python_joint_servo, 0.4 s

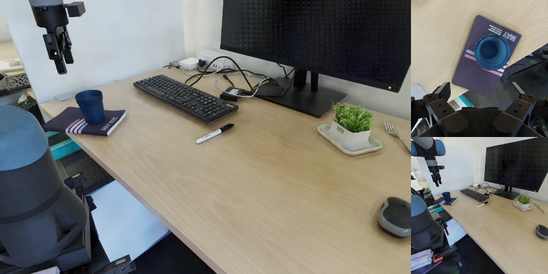R joints -119 -98 122 -115 -90 71, 72 414 177, 0 0 -100, -17 -99 0, 85. Camera 163 -413 407, 31 78 -54, 93 -38 -2
arm.servo_j([-2.070, -1.708, 2.137, -2.001, -1.570, 1.241])
arm.gripper.move(0.085)

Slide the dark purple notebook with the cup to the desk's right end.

arm.servo_j([-1.946, -1.545, 2.177, -2.204, -1.570, 1.557])
